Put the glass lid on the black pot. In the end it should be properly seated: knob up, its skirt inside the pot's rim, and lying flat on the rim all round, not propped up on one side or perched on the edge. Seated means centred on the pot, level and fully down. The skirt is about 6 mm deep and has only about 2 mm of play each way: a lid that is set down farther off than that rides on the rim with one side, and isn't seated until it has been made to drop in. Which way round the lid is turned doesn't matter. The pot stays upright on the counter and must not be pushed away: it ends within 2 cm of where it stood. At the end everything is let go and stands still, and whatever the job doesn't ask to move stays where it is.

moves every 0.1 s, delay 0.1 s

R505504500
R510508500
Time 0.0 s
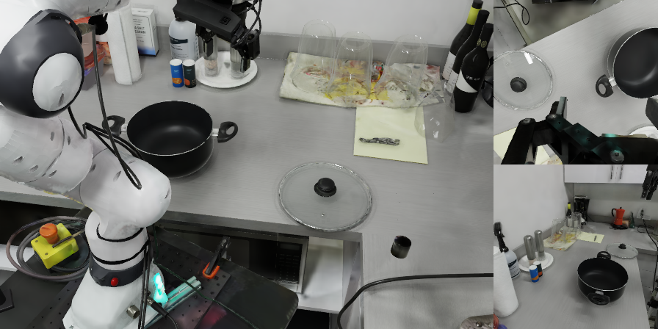C544 R490656488494600508417491555087e428581382

R526519499
R541529499
R558543498499499498500
R569553498498499498500
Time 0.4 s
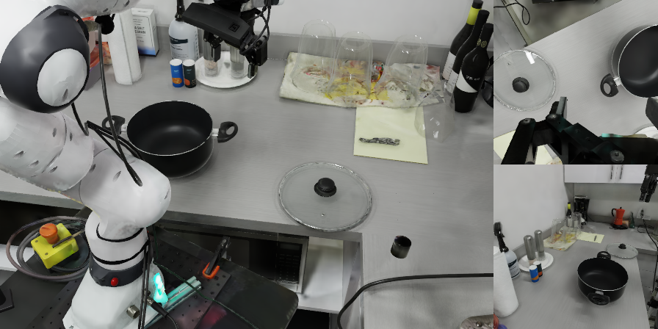C544 R496661488494599508417491555087e431580386

R573560499497499497500
R575564500496499497500
R574566500495499496500
R574566501495498496500
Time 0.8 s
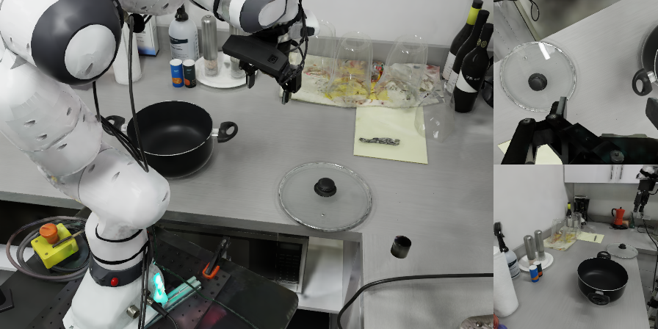C544 R515678486496600506418493556087e440577398

R572567502495498496500
R570569503495498496500
R566574504496498497500
R562577505497499498500
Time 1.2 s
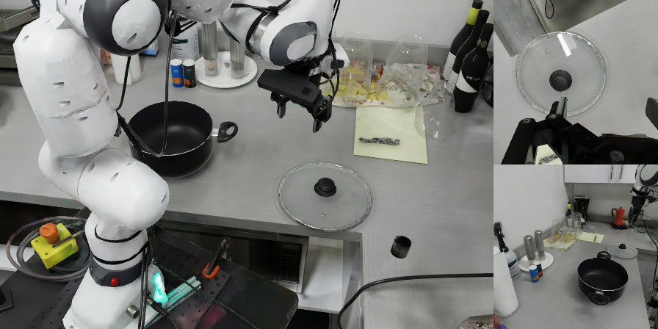C544 R533699485499600501417498556087e453579415

R554581506
R548583506
R537576506
R528567507
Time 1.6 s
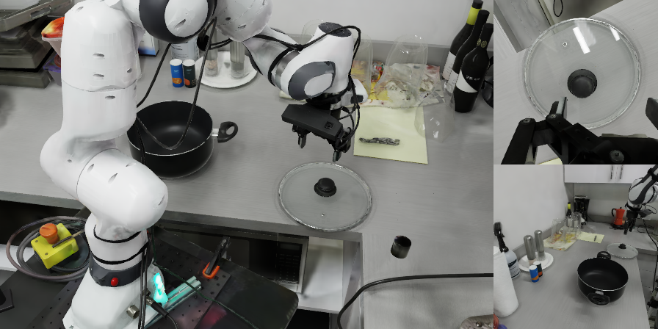C544 R546722484500600499417500556087e467586432

R519549508
R514533509
R511516509
R509504508503499499500
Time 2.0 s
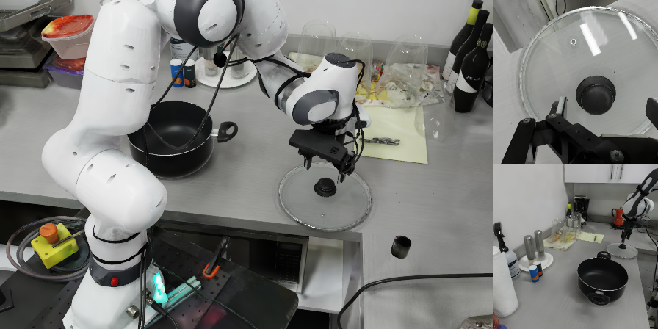C544 R550739484499600497417501556087e476594442

R507498507503499499500
R506497507503499499500
R505497506
R505498506
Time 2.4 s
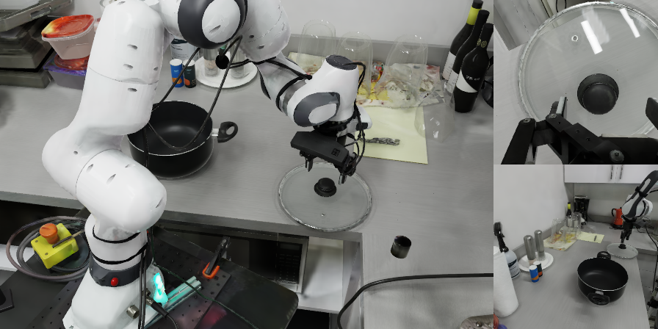C544 R551739485500600498417501556087e477596443

R504498504
R503499502
hold
hold
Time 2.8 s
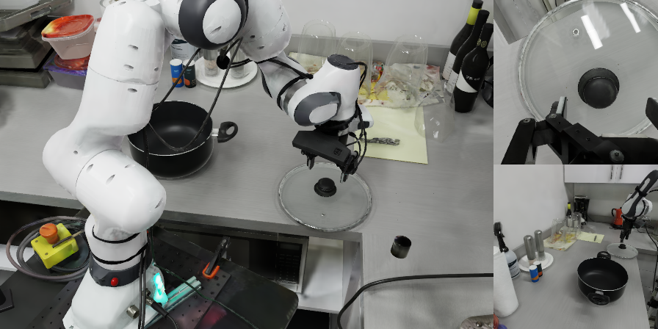C544 R552739486500600500417500555087e477596443

hold
R500504501
R500508500
R501516500
R502523500
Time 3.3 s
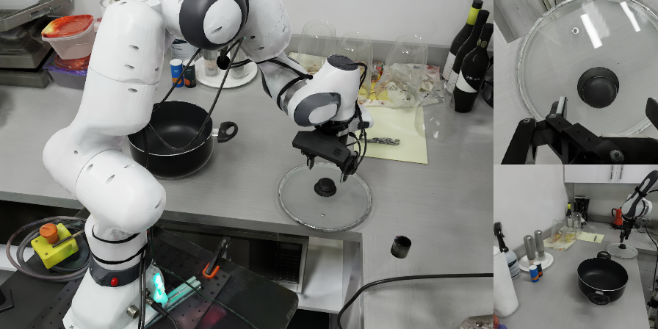C544 R552740486500600500417500555087e478596443

R502525500
R503524500
R503518501
R503512501
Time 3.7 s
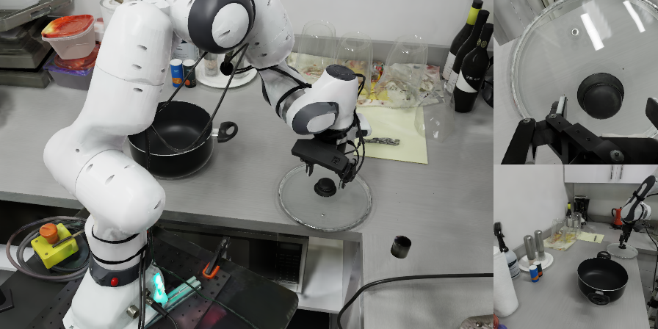C544 R552746486500600500417500555087e480599445

R502506501
R502503501
hold
hold
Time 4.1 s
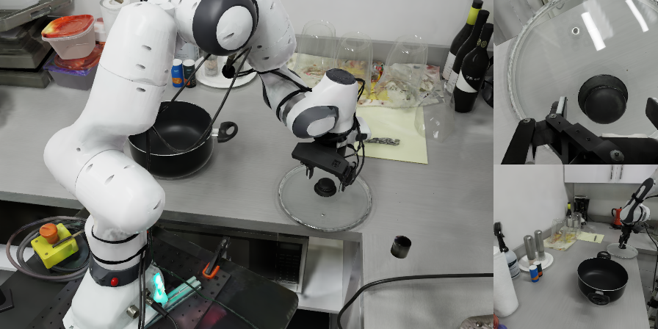C544 R552748486500600500417500555087e481601446

R501501500500500500460
R501501500500500500460
R501501500500500500460
R500501500500500500460
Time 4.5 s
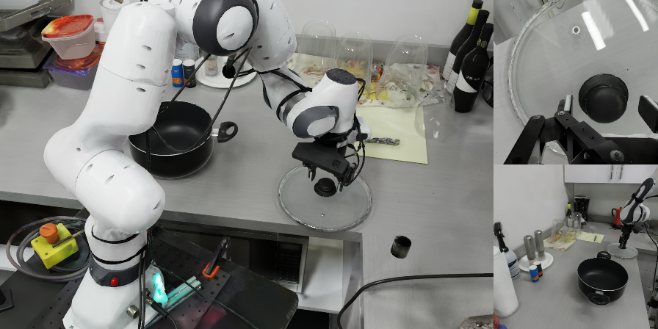C544 R552748486500600500417500555070e481601446

R500501500500500500460
R500500500500500500460
R500500500500500500460
R500500500500500500460
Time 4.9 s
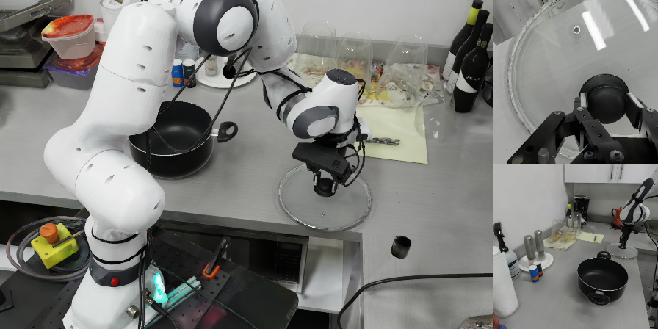C544 R552748486500600500417500555045e481601446

R500500500500500500460
R500500500500500500460
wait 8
R500494500
R500487500
R499469501
R498450501
R489427504
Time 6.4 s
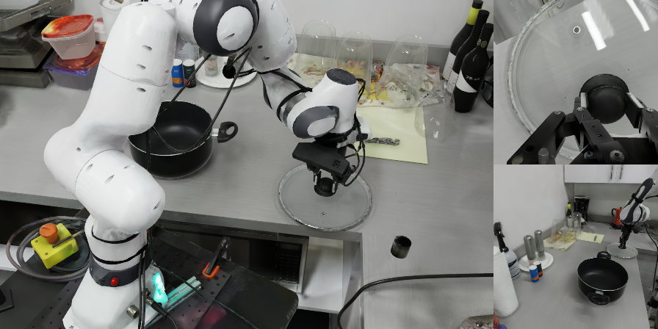C544 R553747487501600500417500555045e480600445

R478408505
R458405510
R440409513
R423427515
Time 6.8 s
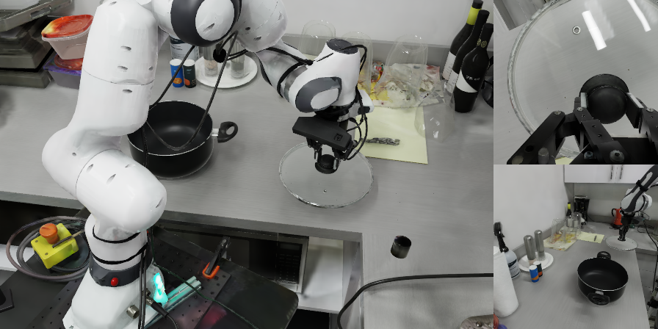C544 R550728492501600501416500554045e473592439

R413443515
R409461515498502501490
R408472516
R409480516
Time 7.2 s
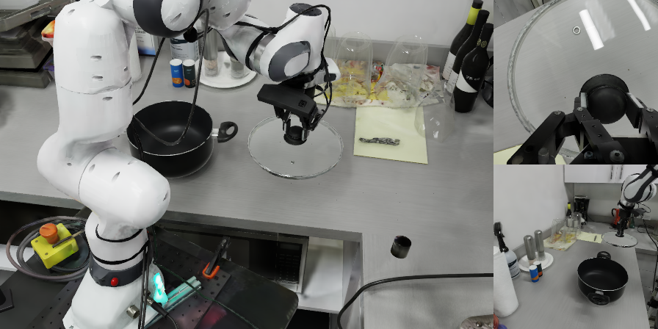C544 R528715501500600501416499554045e460583431

R410484517
R413485518
R415485519
R417485520499502498490
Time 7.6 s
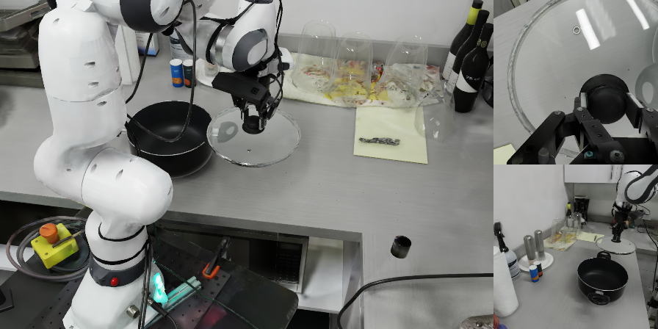C544 R502714510498600500416498554045e453581428

R419486520499502498490
R420487520499502497490
R422488521500502497490
R425490521500502497490
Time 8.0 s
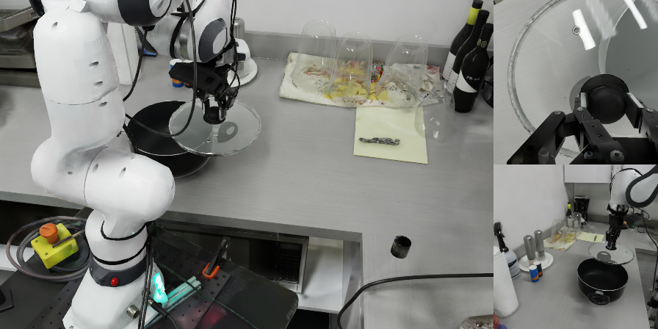C544 R476714520498600500416498554045e447580428

R428492521500502497490
R441495519500502497490
R451498519500502497490
R470501516500502497490
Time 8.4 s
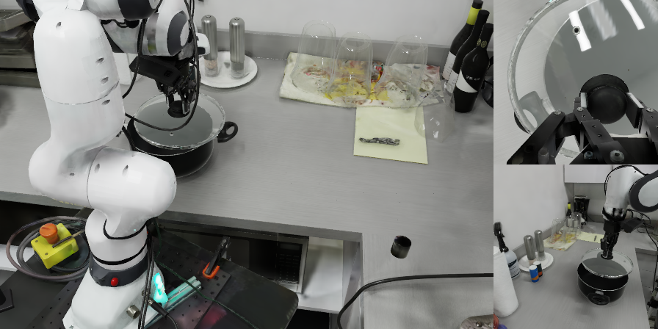C544 R453714526498600500415498553045e444580430

R483503513500503497490
R495501509500503497490
R501497506500502497490
R503494505501502497490
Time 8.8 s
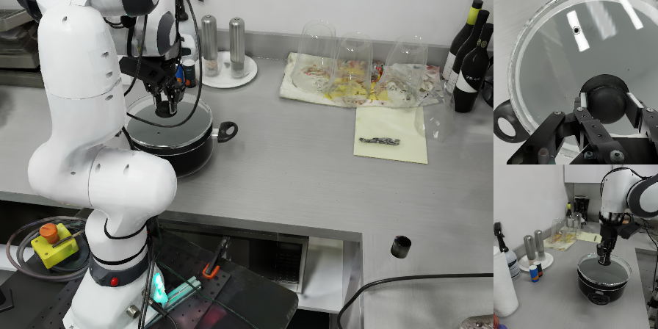C544 R446716528498600499416499554045e443581433

R503492504501502497490
R503491503501502497490
R503491503501501497490
R502492502
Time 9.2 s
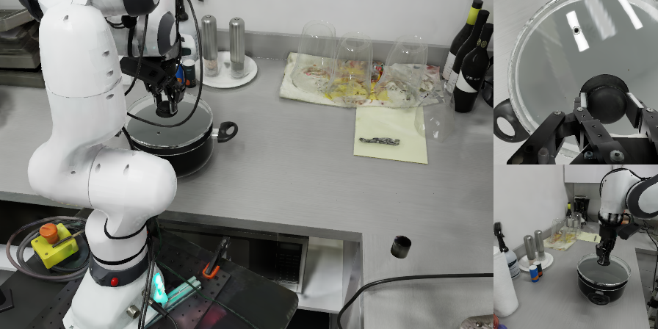C544 R446716529498600499416499555045e443581434

R501493500
R501495498
R501496496
R501497496
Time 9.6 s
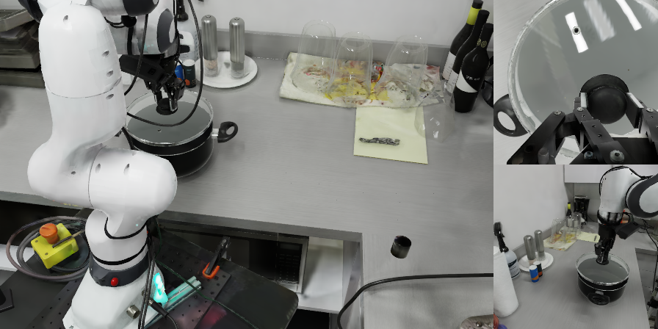C544 R446715531500600500416500555045e443581434

R501498495
R500499495
R500500494
R500500495
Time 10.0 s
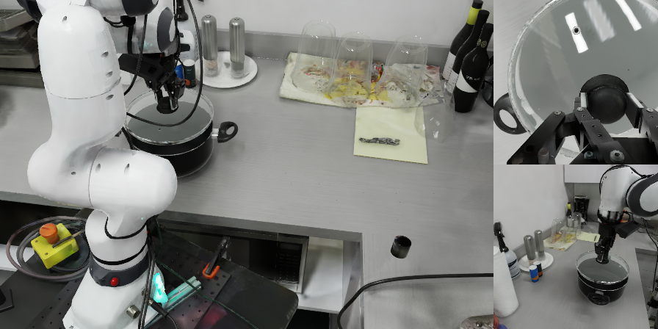C544 R447714531500600501417500555045e443581433

R500500496
hold
hold
hold
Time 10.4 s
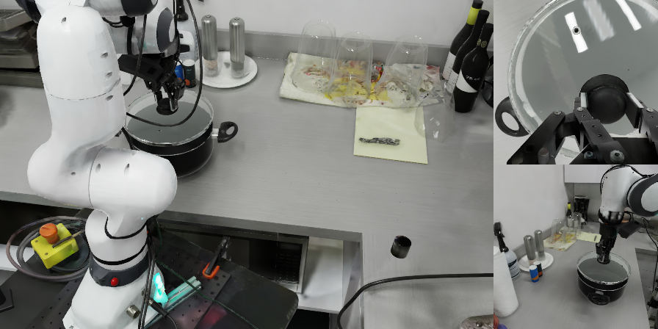C544 R447714529500600500417500555045e442581432

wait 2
R500504501
R500507501
R499513501
R499517501
R499520503
R500522506
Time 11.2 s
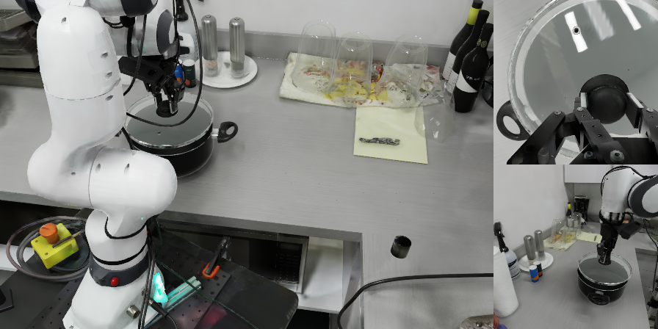C544 R447716528500600498416501555045e442581433

R500521508
R500519509
R500516509
R500514509
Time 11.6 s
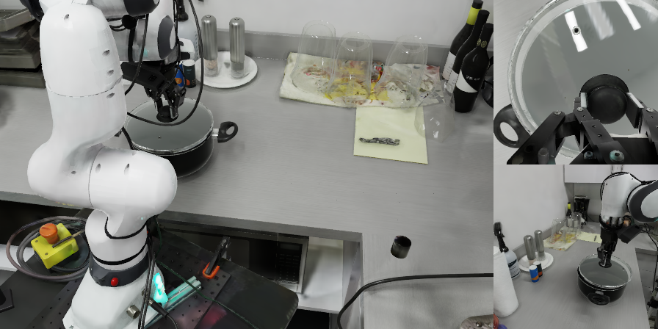C544 R447719527500600498416502554045e443582435

R500513509
R500512509
R499512509
R499511509
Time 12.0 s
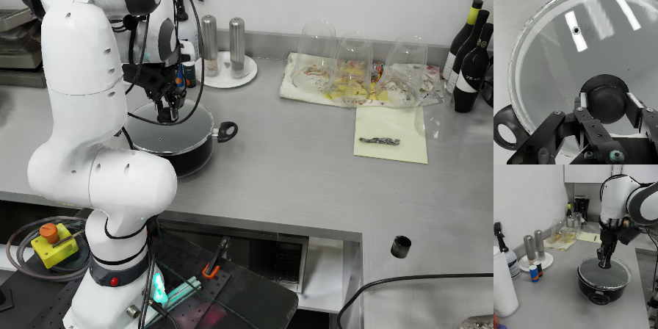C544 R447721527500600498416502554045e443582436

R499510509
R499510509
R499509509
R499508507
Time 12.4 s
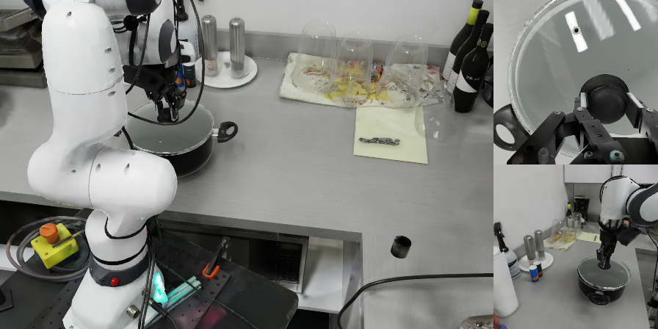C544 R447722528500600499416501554045e443582437

R500506505
R500504503
R500504502
R500503501
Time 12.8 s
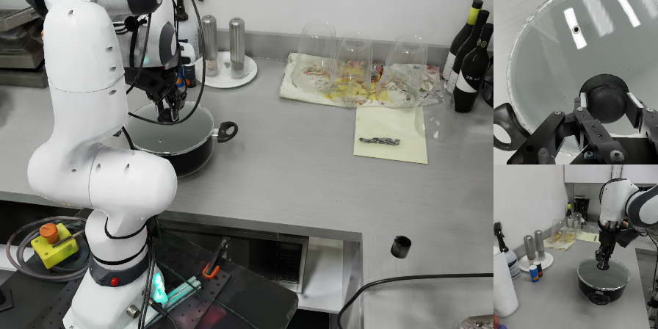C544 R447723529500600500416500555045e443583438

hold
hold
hold
hold
R500500499499500500520
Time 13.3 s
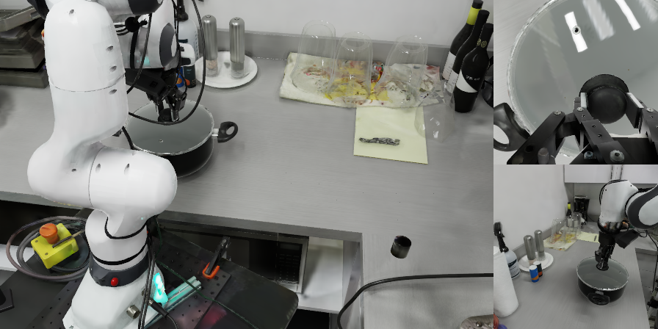C544 R447723530500600501416500555045e444583439

R500500499499500500520
R500500499499500500520
R500500498499500500514
R499501497498500500505
